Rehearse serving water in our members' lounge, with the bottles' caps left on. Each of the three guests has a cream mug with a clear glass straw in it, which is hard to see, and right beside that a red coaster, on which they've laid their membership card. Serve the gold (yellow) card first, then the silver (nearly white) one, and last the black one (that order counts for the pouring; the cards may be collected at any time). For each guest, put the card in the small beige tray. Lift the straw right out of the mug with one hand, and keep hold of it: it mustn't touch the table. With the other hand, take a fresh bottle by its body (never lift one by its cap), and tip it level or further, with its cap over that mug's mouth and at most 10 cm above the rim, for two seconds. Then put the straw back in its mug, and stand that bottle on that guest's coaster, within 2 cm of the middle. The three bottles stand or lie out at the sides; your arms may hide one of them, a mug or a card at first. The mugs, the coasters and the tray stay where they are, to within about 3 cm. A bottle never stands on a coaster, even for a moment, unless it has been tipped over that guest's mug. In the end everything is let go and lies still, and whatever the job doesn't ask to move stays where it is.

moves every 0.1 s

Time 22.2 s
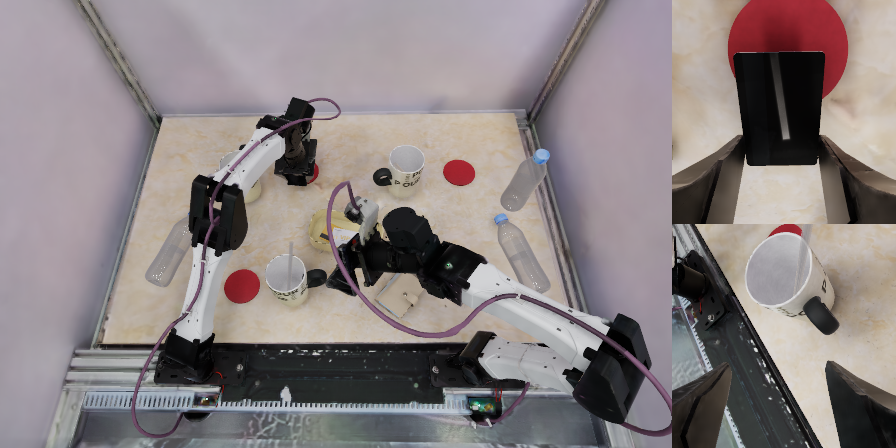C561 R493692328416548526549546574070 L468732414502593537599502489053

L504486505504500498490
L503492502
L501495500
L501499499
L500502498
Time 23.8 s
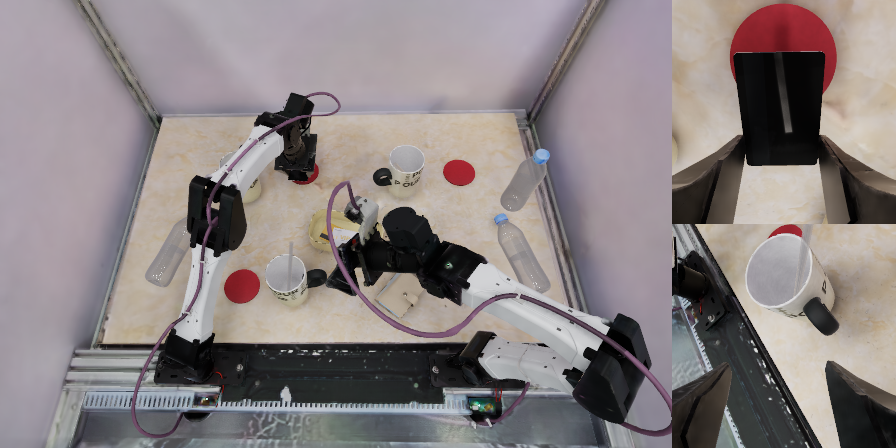C561 R493692328416548526549546574070 L469729416504592540599500489053

hold
hold
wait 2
L511495487498517500490
L522491474495534500490
L531486461494549500490
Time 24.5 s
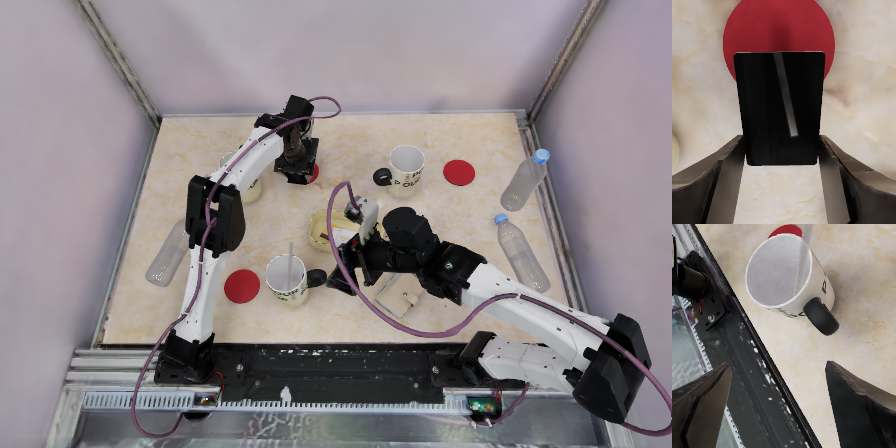C561 R493692328416548526549546574070 L468729413506593537598501482053

L538481455495558500490
L537483449495560500490
L533486449495559500490
L529490450496558500490
L526492450496557499490
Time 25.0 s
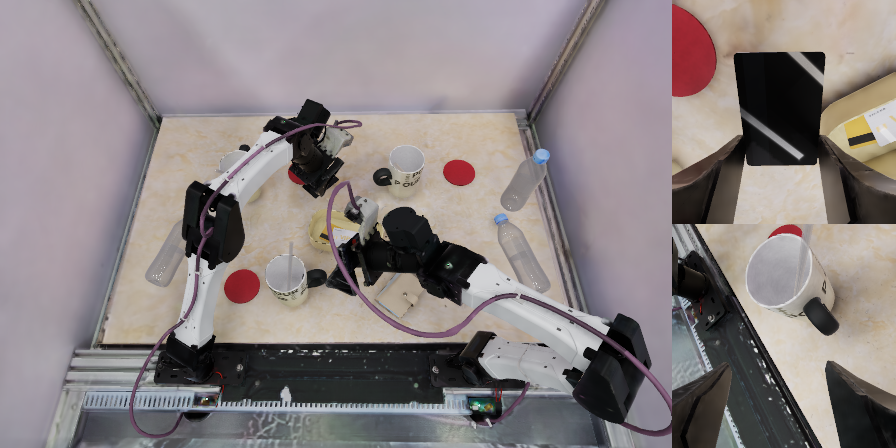C561 R493692328416548526549546574070 L481721398527593525569500427053

L526494448497556498490
L527493447497556497490
L527494447498556496490
L527496448499555495490
L525505452500551495490
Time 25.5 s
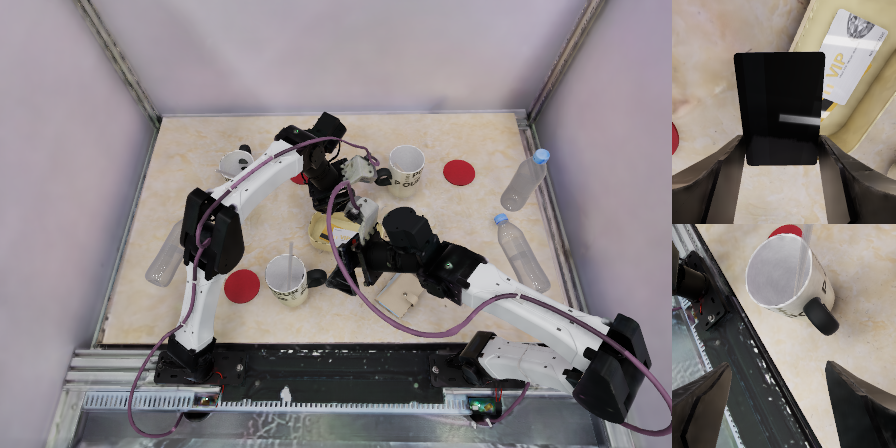C561 R493692328416548526549546574070 L492718381538592504508501400053

L523511456500546495490
L517523469500534496490
L513532480500524496490
L506535490499512497490
L505533498499505497490
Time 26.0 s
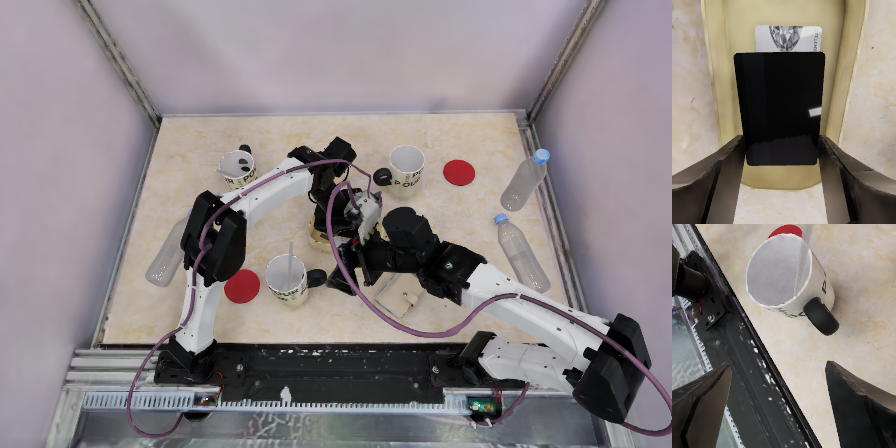C561 R493692328416548526549546574070 L494727371538592492477501403053

L505525501499502497490
L505521500498502497490
L504520497497502498490
L502520495496502499490
L501518493495502499490
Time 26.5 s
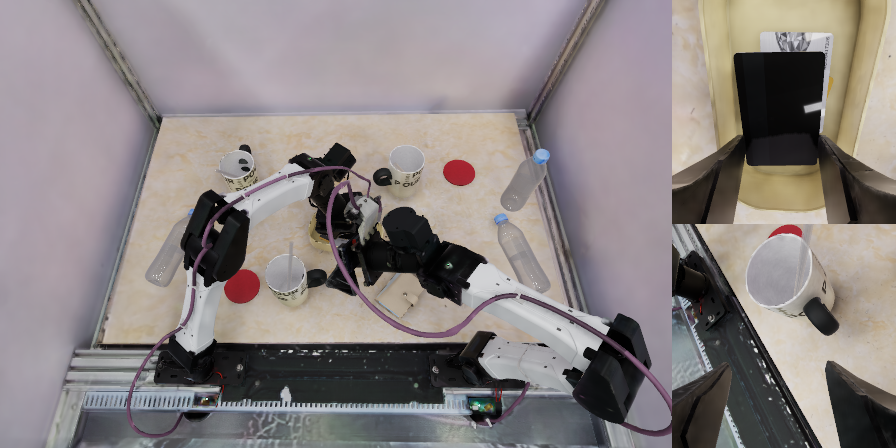C561 R493692328416548526549546574070 L495731372540592494477504403053

L500516493494502500490
L501515493494502500490
L501513493494502500490
L501513493494502500490
L501514493494502500490
L501513493494502500490
L500513493494502500490
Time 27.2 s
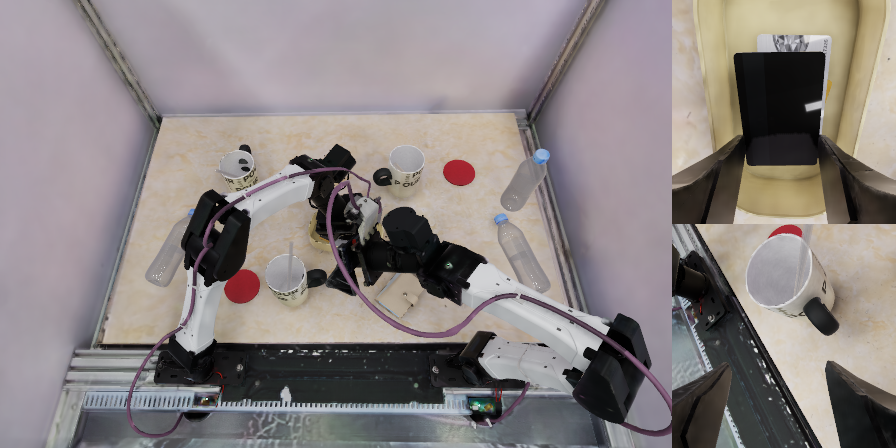C561 R493692328416548526549546574070 L496732372540591493477503403053

L500512494495502501490
L500506497497502500490
hold
L500496501
L499496502
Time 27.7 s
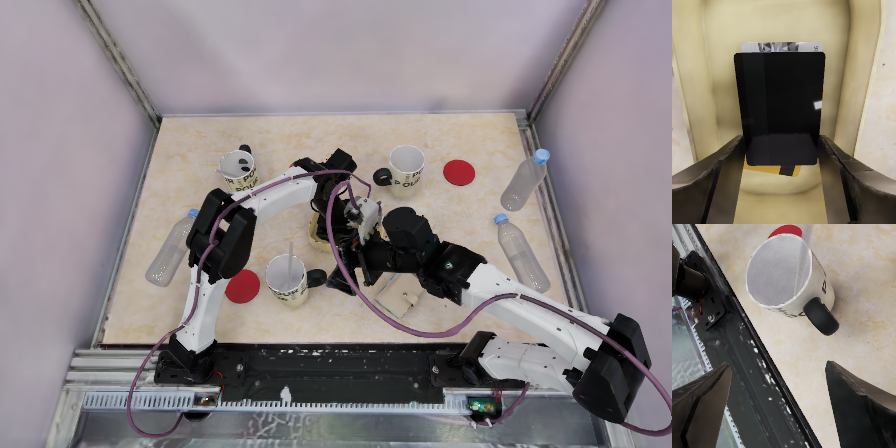C561 R493692328416548526549546574070 L496736370540591488475498403053

L499496502
L499497502
L500497502
L500497501
L500497501
hold
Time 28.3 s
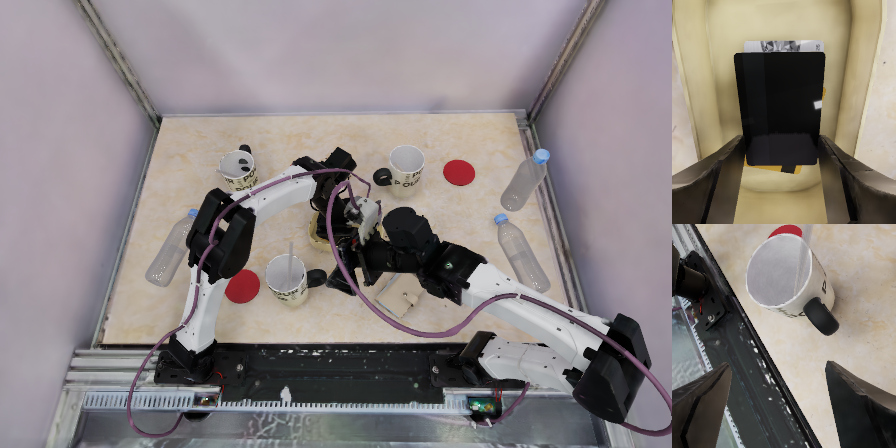C561 R493692328416548526549546574070 L496736371540591488474499403053

hold
R500500500500500500469 L500499500501500500517
R500500500500500500469 L500499501501500500517
R500500500500500500478 L500499501501500500515
hold
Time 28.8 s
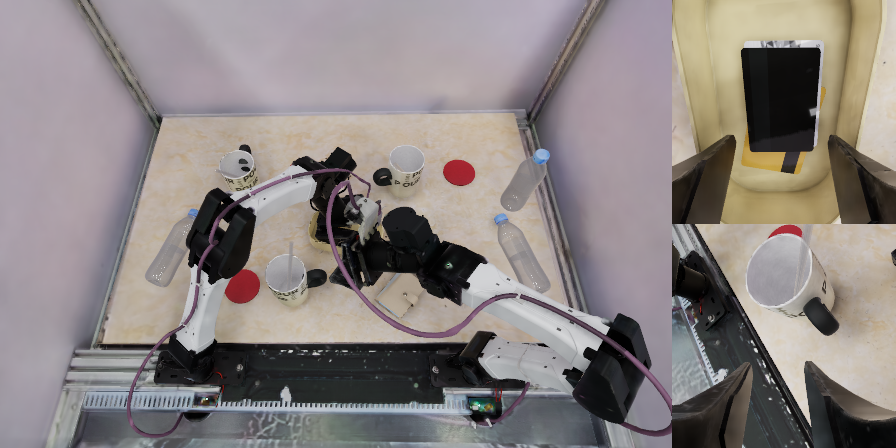C561 R493692328416548526549546574039 L496736371540591488474499403069

hold
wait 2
R485496519503505506500 L493474497499498502500
R469491539507511511500 L487450493497497503500
R461492548508513513500 L471437497496489504500
R461490548508514514500 L456433503497481503500
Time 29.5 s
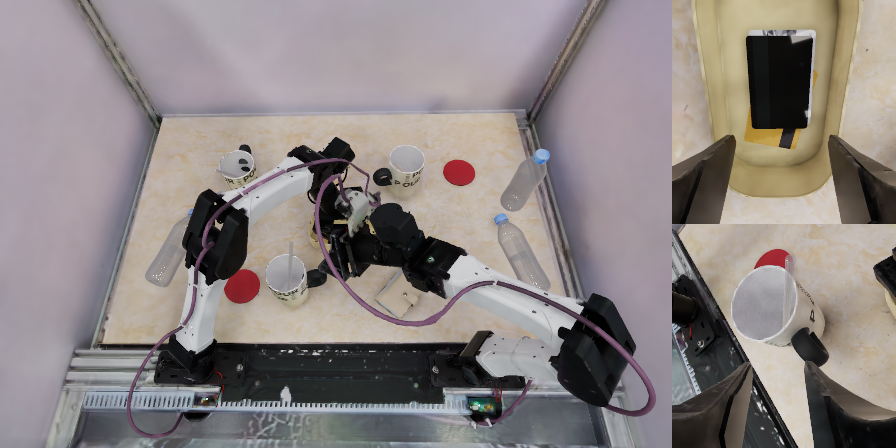C561 R486695337417544533552545572039 L493725371540591489477498403069

R470485537508511513500 L427449504496469504500
R477482528507509511500 L407467504494460506500
R484484519505507509500 L399484500493456507500
R488488514503505507500 L400493496492456507500
R492493510501504505500 L406497495494457505500
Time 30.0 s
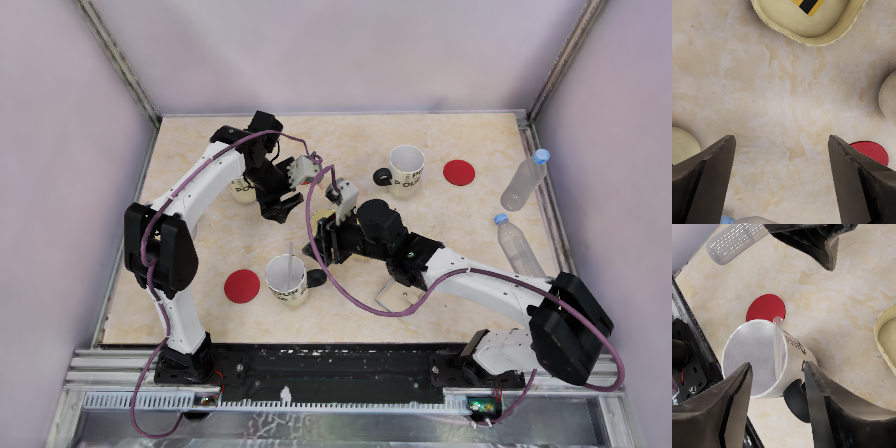C561 R479693345416536541555545571039 L462711376539592504519496402069

R495496508500503504500 L409498495495457504500
R497496504500502503500 L409499496497456504500
R499495502 L409500498499456504500
R499496501 L410507499499456505500
R499496501 L411513501499457506500
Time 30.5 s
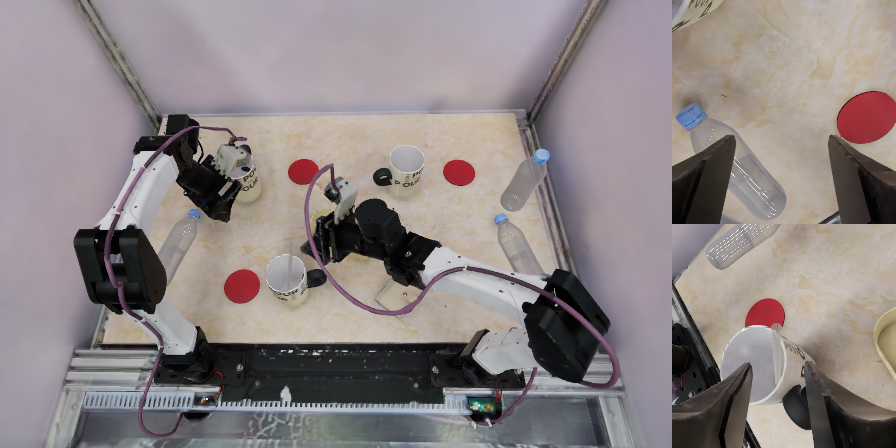C561 R478694346417535542555545570039 L422709375527594521572495431069

R499496501 L419522503497461507500
R500496501 L426529504495464507500
R500496501 L446533505494473507500
R500497501 L462538504492480506500
R500498501 L478533503492487504500
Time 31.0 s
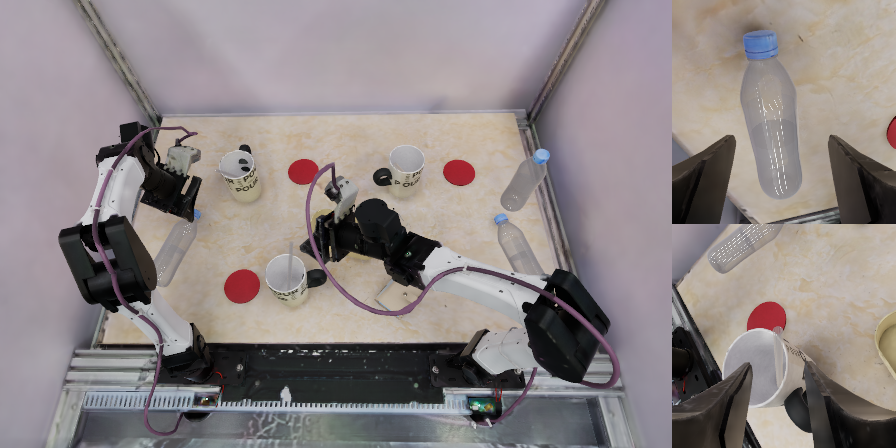C561 R478693346416534543555546570039 L399714376512596526592499460069

L485527502494490503500
L490520500495493502500
L493516500496494501500
L496514499496496500500
R501501499 L497514500497496500500
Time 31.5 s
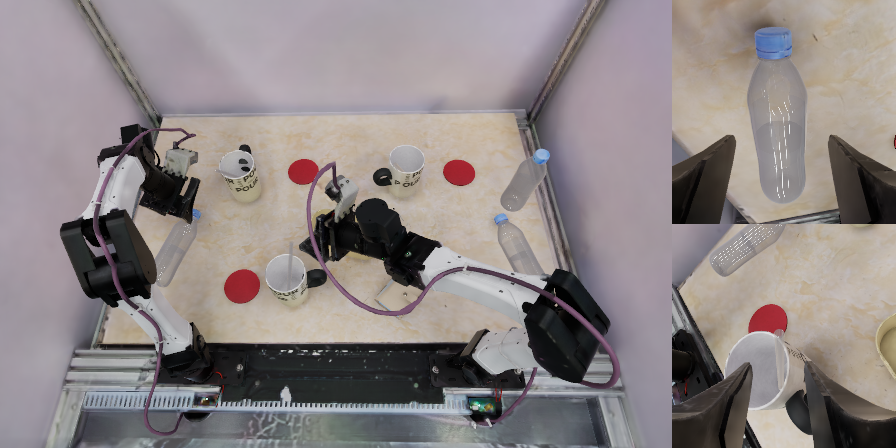C561 R478692347416533543555547570039 L396718377509597523594500465069

R501501499 L497513500497497500500
R501501499 L497513500497497500500
R501501499 L497512499497497500500
R501501499 L498508499498498501500
L499504499
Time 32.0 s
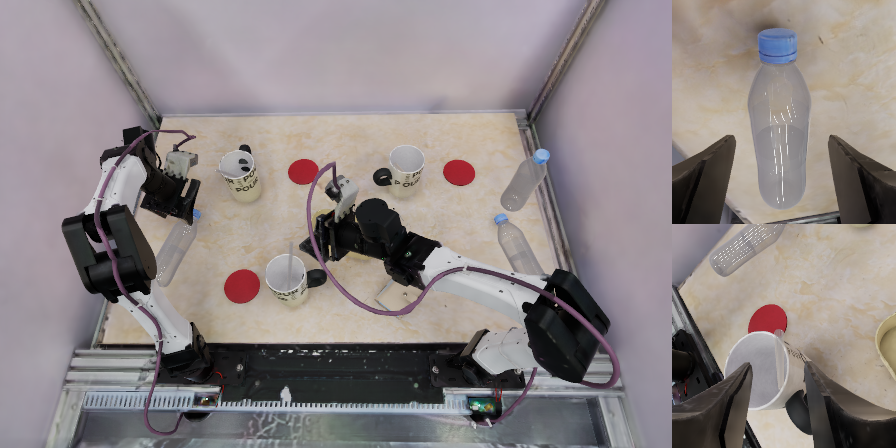C561 R478692347416533544555546570039 L395721377508597521595499467069

hold
hold
hold
R501502499
R501502499
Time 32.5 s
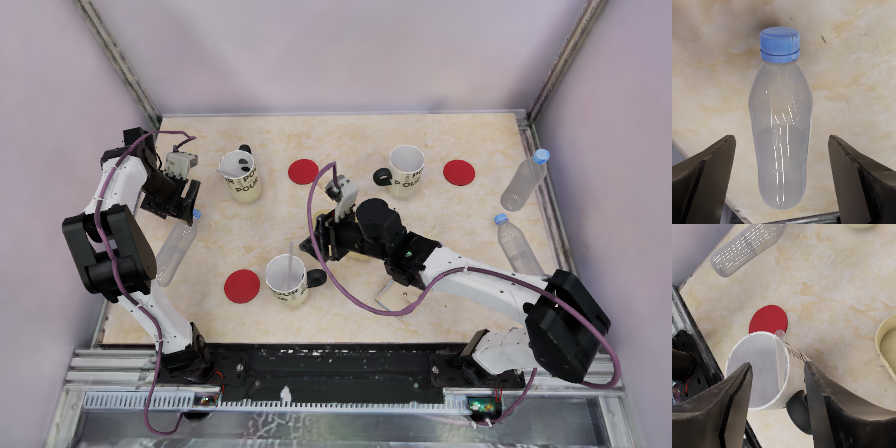C561 R478692347416533544555546570039 L395721377507598521595500468069

R501503499 L502499500
R501503499 L501499500
R501503499
R501502500
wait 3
R487509503499500501500 L496512490489500504521
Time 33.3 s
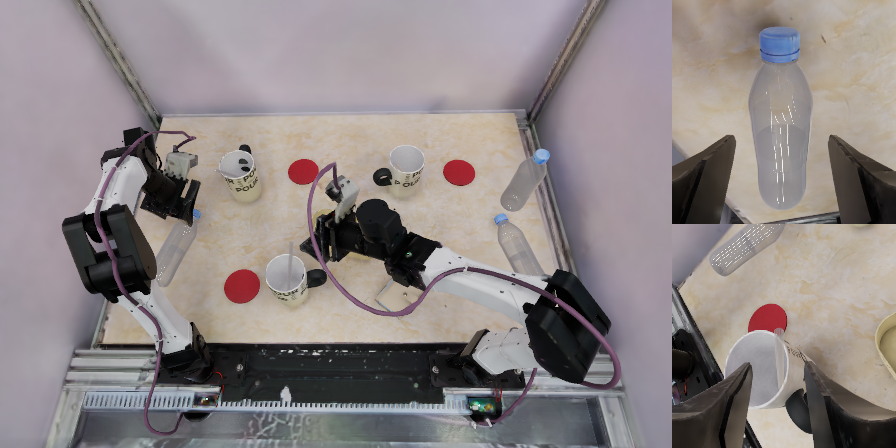C561 R478692347416533544555546570039 L395721377507598521595500468072

R473518506500501502500 L491526480477499508521
R468523507 L489535476471499510515
R470523508500500501500 L490536476469499510500
R478510509 L493525479474499509500
R482499510503501504500 L493514485479499508500
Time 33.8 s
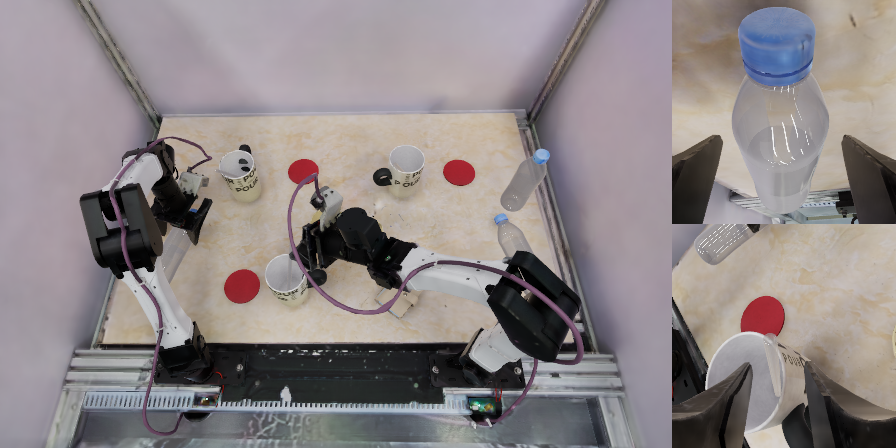C561 R471703346417538541556547569039 L393735371499600493595498468089

R483495509503501504500 L495508489484499507500
R484495507502501504500 L496506491486499505500
R485494507502501504500 L498504491488499504500
R486491508502501504500 L498503493489499503500
R488490508503500504500 L498501494491499503500
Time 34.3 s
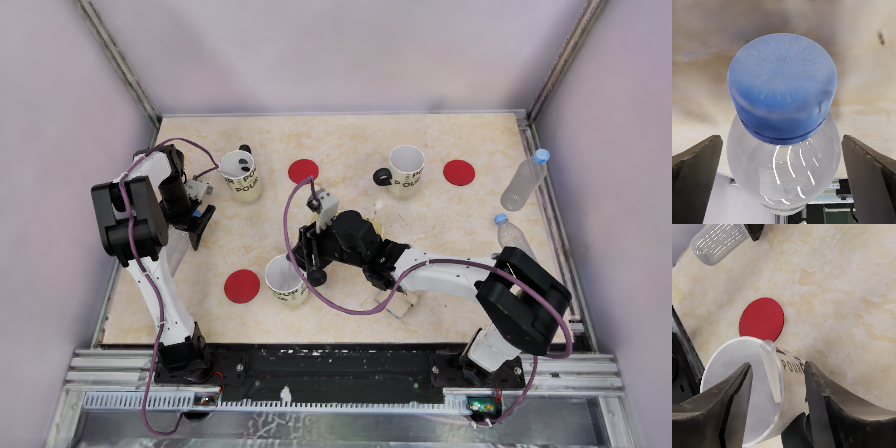C561 R469706347417538542556547568039 L391740368493597479595499468089

R490489507503500503500 L499500495492499502500
R491489507503500503500 L500499495494499502500
R491489506502500503500 L500498496495500501500
R491489506502500503500 L500497497496500501500
R491489507502500503500 L500496497496500501500
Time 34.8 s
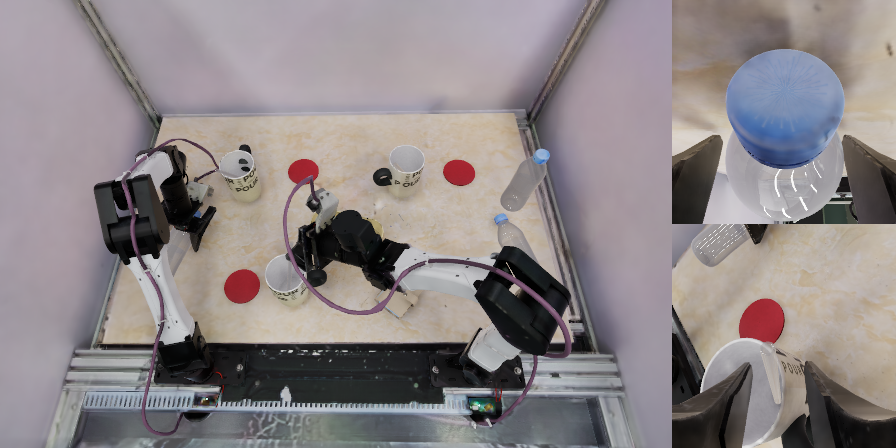C561 R469706347417537542556547568039 L391741368493597476595500469089

R491489506502500503500 L500496497496500501500
R492491506502500503500 L500496497496500501500
R495496503 L500496497496500501500
R498500501 L500497497496500501500
L500498496497499500500
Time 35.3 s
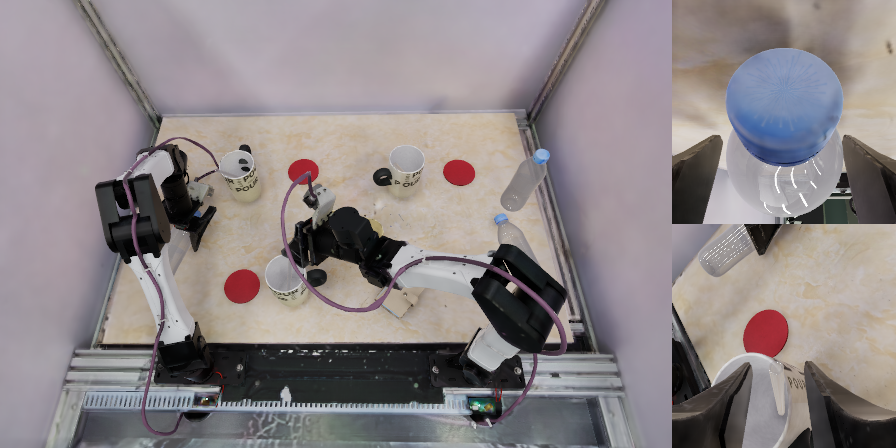C561 R467703349416535543555547569039 L391740368492596474595500468089

L500499497
L500499498
hold
hold
hold
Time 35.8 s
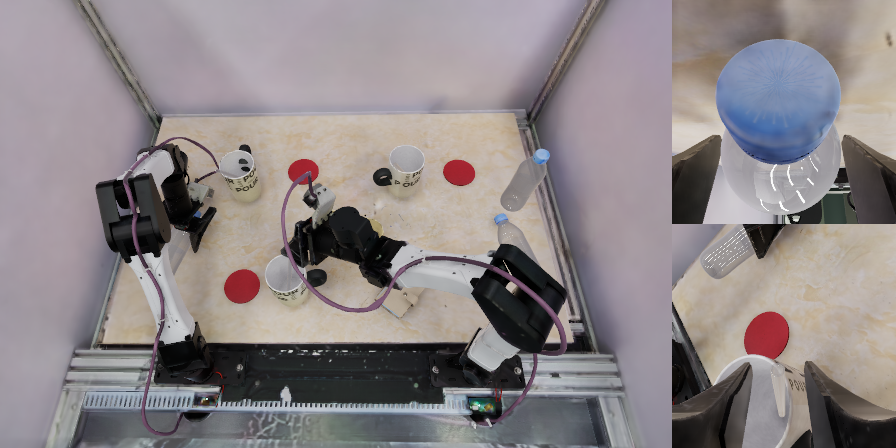C561 R466703349416534543554547569039 L391740367492596472595499469089

R500501500500500500462 L500500501501500500460
R500501500500500500462 L500501501501500500460
R500501500500500500475 L500500501501500500463
R500501499499500500493 L500501501501500500484
R500501499499500500493 L500500501501500500487
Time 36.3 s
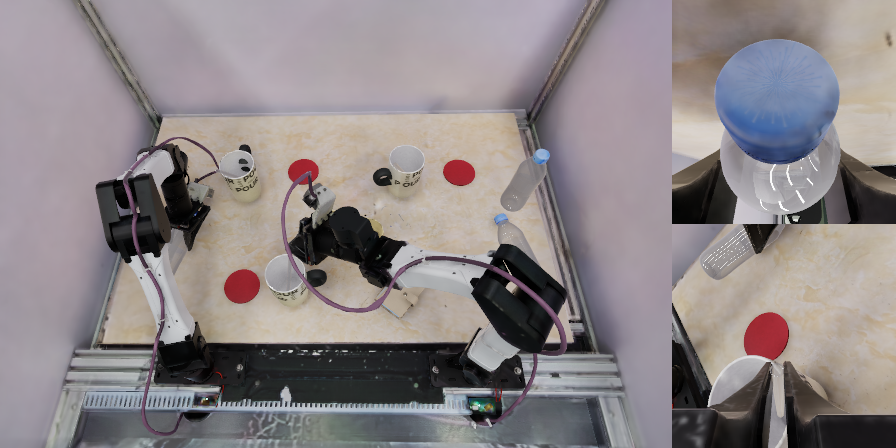C561 R466702349416533543554547569009 L391740367492596472595499469053

R500501499499500499493 L500501501501500500488
L500500501501500500488
L500500501501500500488
R504483501498499497493 L507478493499498497490
R508464504496499495493 L514455485497496495490
R510444507496499495493 L533440470497489488490
R513430508497499497493 L550427456497482483490
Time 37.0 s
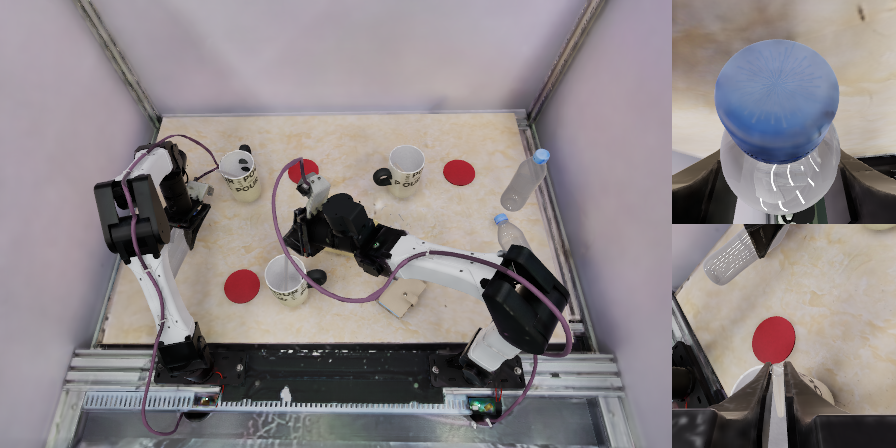C561 R465692351417536542555547569009 L395734365498596472596494474053

R516428508498499498493 L566426444497478479490
R517436508497499496493 L577435433494476476490
R518446507497500495493 L585446432491478474490
R519452507498500495493 L586451437490480474490
R529468510498503496493 L586451445492483475490
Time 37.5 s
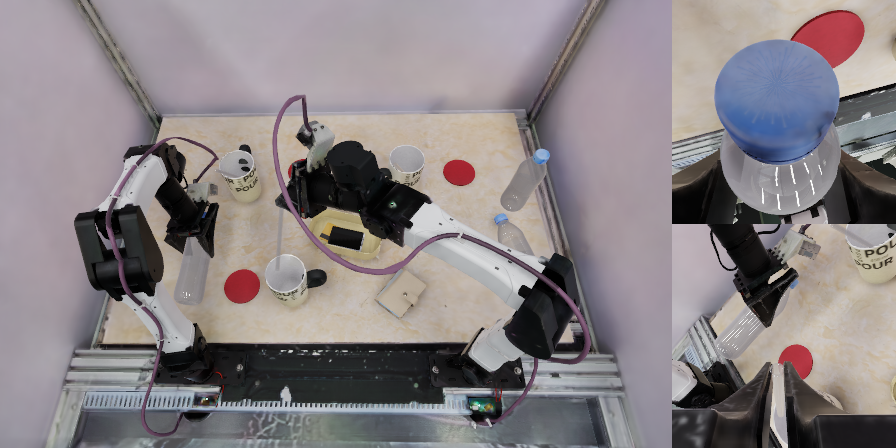C561 R467663356416532544554549568009 L419715347526594476596472494053

R539481514499505496493 L586448449494485475490
R556499517499509496493 L585447447493487474490
R569502516501512498493 L584447445491488473490
R563501509503511500493 L582449442486490472490
R550502504503508500493 L579451442482492471490
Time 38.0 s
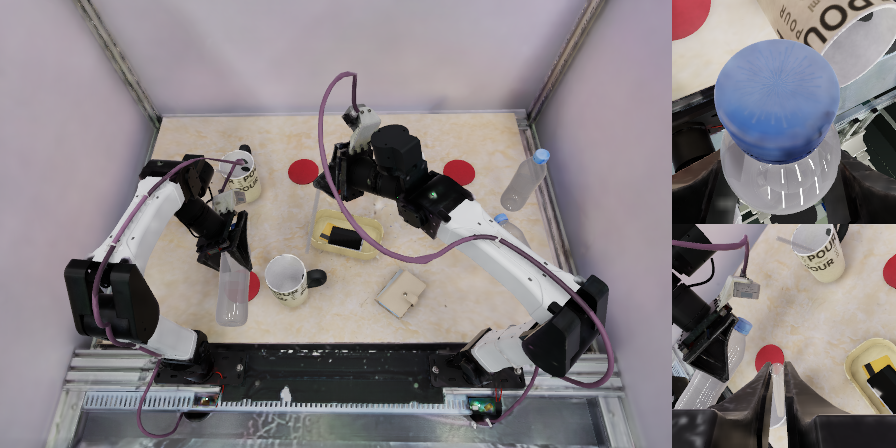C561 R487660363424534555565549558009 L446700331548585478587450500053

R529503501502504499493 L572459445478495473490
R519509502 L566465449476498475490
R513511501501500498493 L552474460478499479490
R513509501 L541480471481499482490
R509505498 L530484482486497485490
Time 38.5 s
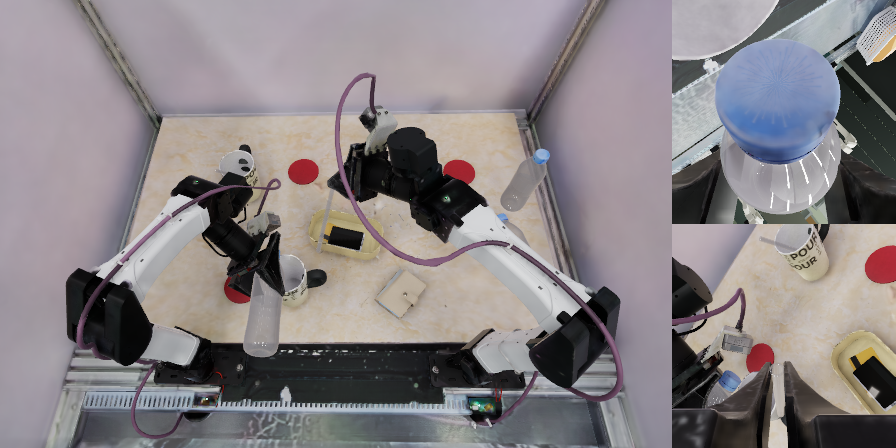C561 R492662364426535558567549556009 L464694316559571462578438506053

R506499497 L523485487488497487490
R506498497503499500493 L517487490491497490490
R506498497503499499493 L513487490492498491490
R506499498 L510488492492498492490
R506499498503499499493 L509487492493498492490
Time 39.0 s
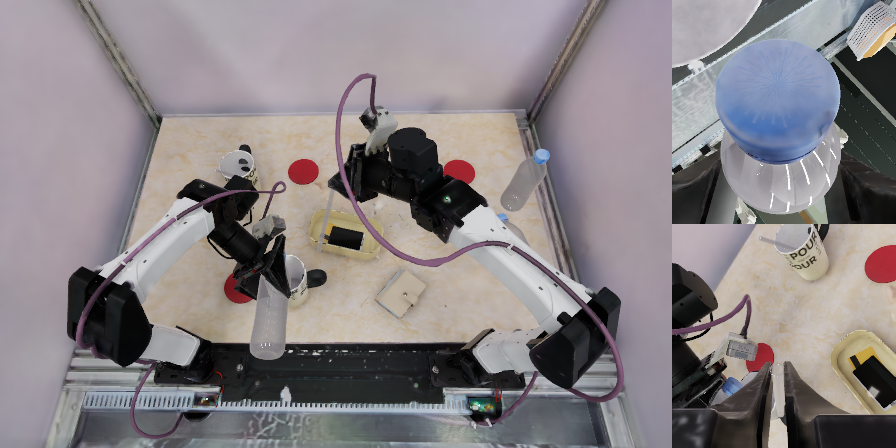C561 R492662364426535558567549556009 L467694314562567460576436510053

R506499498 L509487492493498492490
R505499498 L509487492493498492490
R504500499 L508487492493498492490
R502501500 L508488493493498492490
R500503501 L507488495495498493490
